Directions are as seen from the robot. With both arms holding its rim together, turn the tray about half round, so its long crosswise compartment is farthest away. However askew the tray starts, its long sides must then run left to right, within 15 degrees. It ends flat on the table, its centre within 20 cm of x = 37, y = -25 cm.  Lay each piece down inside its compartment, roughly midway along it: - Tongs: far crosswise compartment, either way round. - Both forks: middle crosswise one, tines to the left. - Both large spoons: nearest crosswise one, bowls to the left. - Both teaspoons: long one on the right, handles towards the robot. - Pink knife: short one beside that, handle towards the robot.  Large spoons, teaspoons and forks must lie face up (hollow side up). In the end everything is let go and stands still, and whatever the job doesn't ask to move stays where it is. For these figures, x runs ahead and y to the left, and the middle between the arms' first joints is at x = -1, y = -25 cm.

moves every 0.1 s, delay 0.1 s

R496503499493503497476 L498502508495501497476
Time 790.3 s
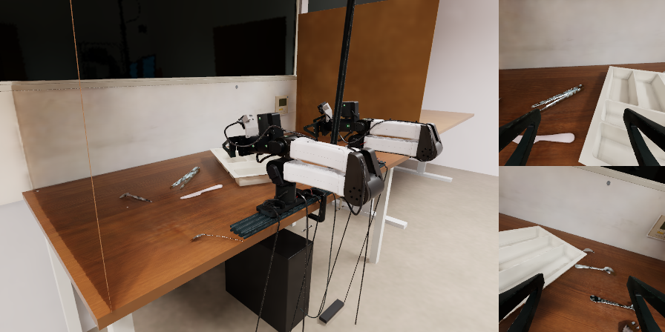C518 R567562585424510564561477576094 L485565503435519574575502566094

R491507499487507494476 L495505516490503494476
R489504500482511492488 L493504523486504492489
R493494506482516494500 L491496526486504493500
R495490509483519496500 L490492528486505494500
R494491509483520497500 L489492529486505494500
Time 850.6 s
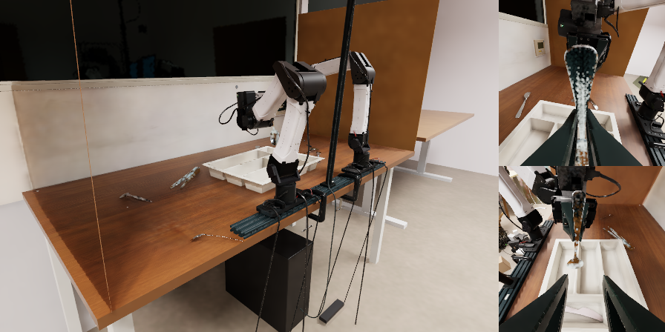C518 R532542559435540435429500570040 L521547541557509582582487444010

R520518512489524485500 L497484496505503517490
R520522513487526483500 L496486497504503517490
R519525514487527483500 L495489497503502518490
R519526514487527483500 L494490498502502519490
R519526515487527484500 L493492498500502521490
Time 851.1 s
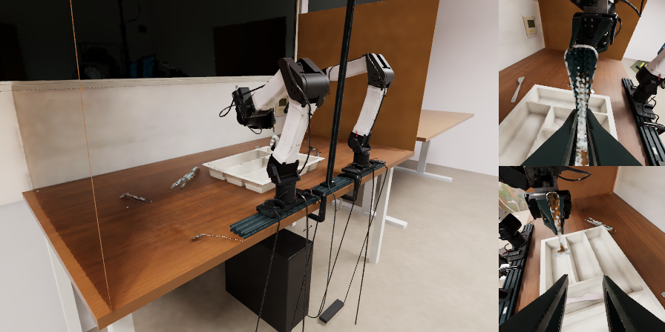C518 R539546565422543455453508588040 L523551538559525577581487442010

R519527516487527484500 L493494499499502522490
R519527517488528485500 L492498500498503523490
R519528517489528485500 L493502500495503522490
R520528518489528486500 L494505501493504521490
R520529519489528486500 L494505501492503520490
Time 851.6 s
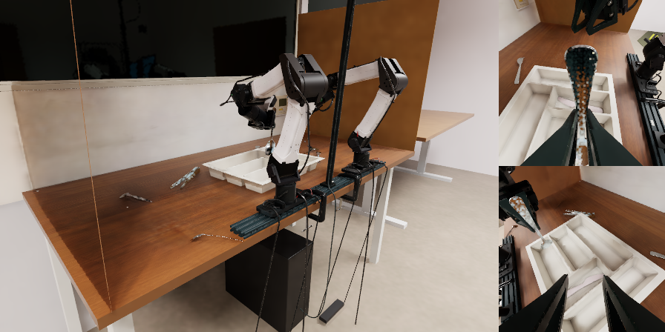C518 R545551571416550477485520597040 L522555535554549569581494441010

R520529519489529486500 L494506501492503519490
R520529519490529487500 L494506500491502518490
R521529520491529487500 L493507499489502517490
R521529521491529487500 L493507499489502517490
R522529521491529487500 L493507500489502517490
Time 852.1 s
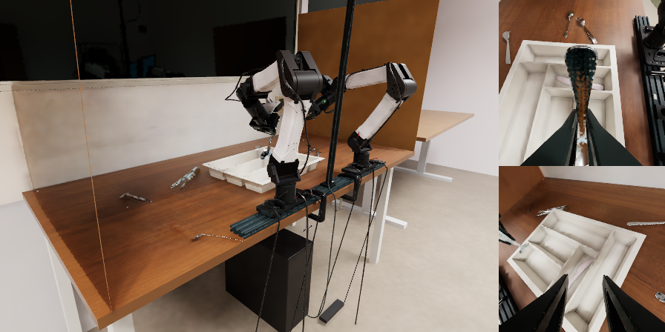C518 R552557577419559499519527594040 L522562533544571555579499438010

R522529522492530487500 L493507499488501516490
R523529522492530487500 L493507499488501516490
R523529521492530487500 L492507499488500516490
R524529521493530487500 L492507499488500516490
R525529520493530488500 L492508499487499516490
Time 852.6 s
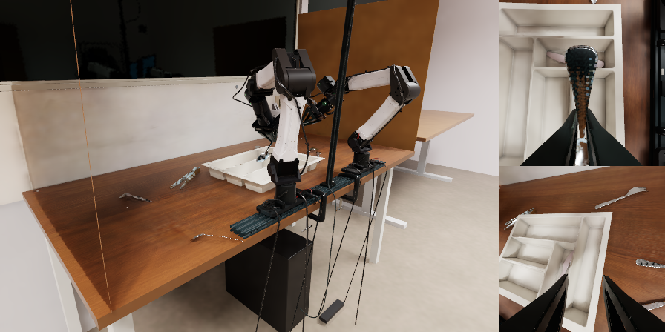C518 R559562584430569520552530580040 L522569530531588536575500434010

R525529518493529488500 L492508500487499515490
R525529517493529487500 L492508500487498515490
R525529517493529487500 L492507500487498515490
R526530517493530487500 L493507499487498515490
R527530517493530487500 L493507500487498515490
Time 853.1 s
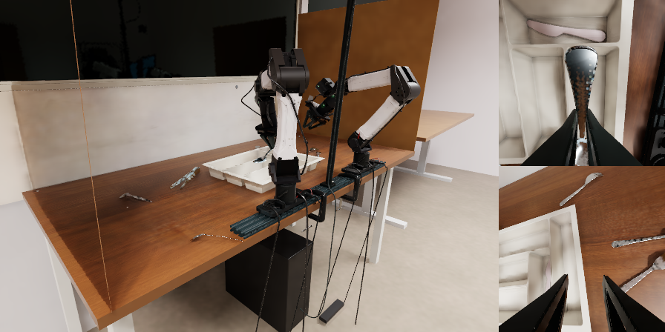C518 R566568590447577536578527557040 L522576527514598514573500432010

R528529516493530486500 L493508500487497515490
R528528516494530486500 L492512500488497516490
R527524517495529487500 L492517500488497516490
R525519517497528489500 L493525501491497512490
R523515517498525490500 L494530503495497509490
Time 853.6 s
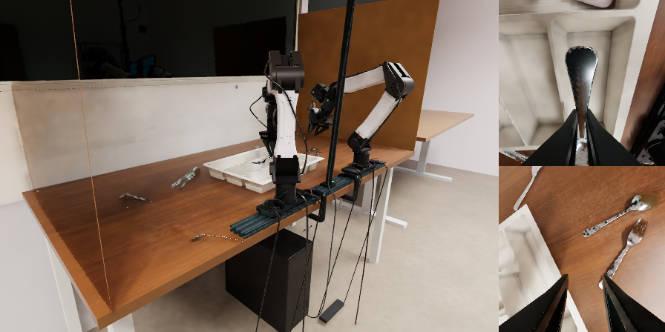C518 R575577595472587541595518526040 L521584525496600494572499430010

R519510516499522491500 L495530502497497506490
R518508515500520492500 L497530496496498504490
R517507514500519492500 L498526497497498502490
R516507513500517492500 L498522497
R514506512500515493500 L499518498
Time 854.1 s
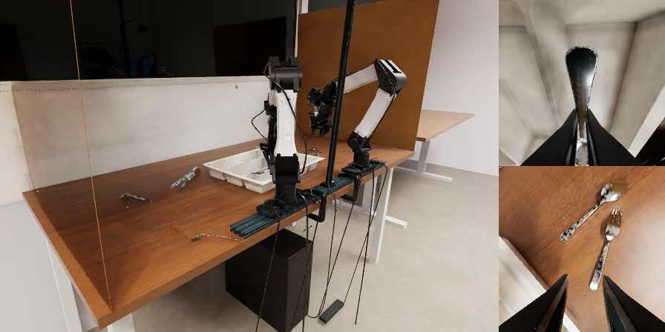C518 R580581598489590541599511503040 L520596526490599490572501431010

R513505510501512494500 L499513497
R513504510501512494500 L499511498
R513505510501512494500 L499510499
R514506511500512493500 L499510499
R515506511500513493500 L499510499
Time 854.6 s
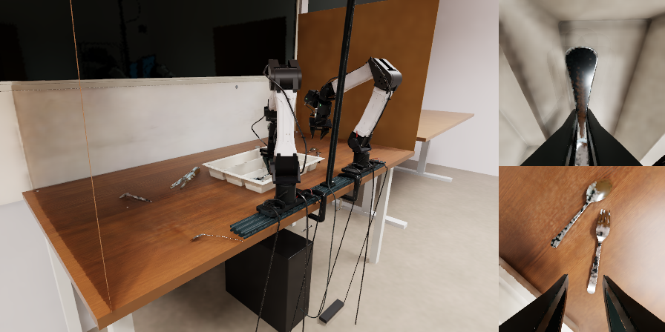C518 R582583600498591540599506491040 L521601525490599490573500431010

R515505511500513493500 L499510499
R513504510501511494500 L499508500
R511503508502508495500 L499505500
R510502506502506495500 L498503500
R509502505502505496500 L498502500
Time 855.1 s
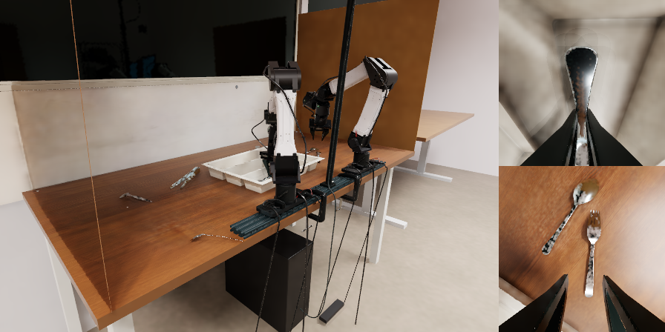C518 R584585602504592539598503482040 L521604525490599489573500432010

R508502505501504496500 L499502500
R508502505501504496500
R507501504501503496500
R504500503501502498500
R502499502
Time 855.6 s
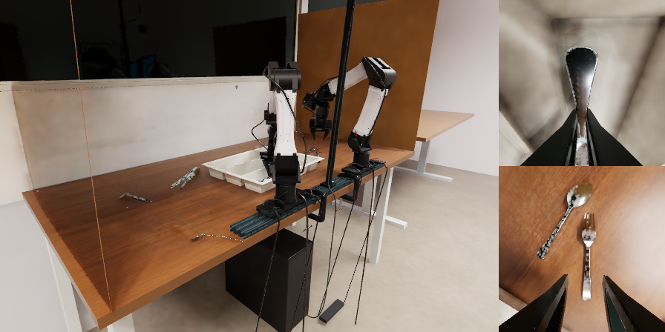C518 R586585603508591540598500479040 L521604525490599489573500432010

hold
hold
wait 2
R500509500 L499500500500500501514
R501517500500501500500 L499500500500500501512
R502524500 L499500500500500500509
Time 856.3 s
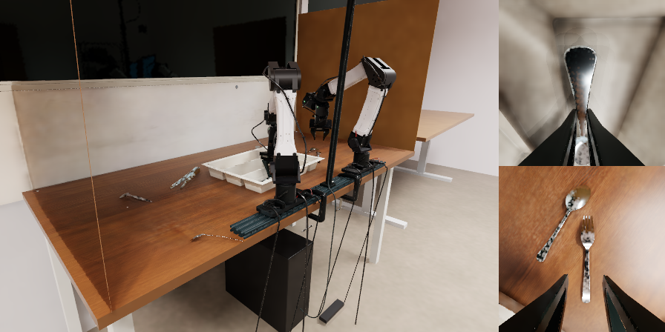C518 R586585605509591541597501477040 L520604525489599489573501432017

R507532494497502498500
R508534493497503497500 L501493500
R508533493497503498500 L501487501
R508538496497502498500 L501472504
R509543498497501498500 L501460510
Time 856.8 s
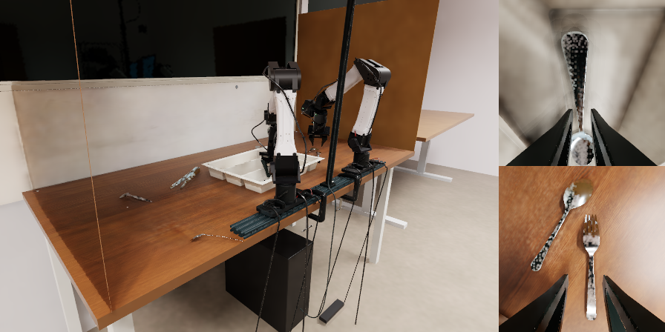C518 R585594607509590542597502475040 L520604523489598486573499432022

R509538495496500497500 L500461517506500500500
R509528491496499497500 L501460516508500500500
R506518492497498498500 L502463510506500499500
R506514492498498498500 L503464509506500499500
R506513491497497498500 L503472510507500499500
